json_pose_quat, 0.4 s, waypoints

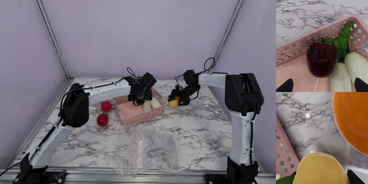R 442 -238 44, 16 47 -87, -4 -88 -48, 71. L 431 -19 101, 66 -7 -75, -1 -100 9, 90. Camera -174 3 648, 76 -1 -65, 1 -100 2
{"right": {"position": [0.442, -0.238, 0.044], "rotation": [0.245, -0.966, 0.039, -0.071], "gripper": 0.071}, "left": {"position": [0.431, -0.019, 0.101], "rotation": [0.044, 0.934, 0.014, 0.353], "gripper": 0.090}}

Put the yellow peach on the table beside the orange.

{"right": {"rotation": [0.245, -0.966, 0.039, -0.070], "gripper": 0.069}, "left": {"position": [0.432, -0.018, 0.098], "rotation": [0.042, 0.935, 0.014, 0.351]}}
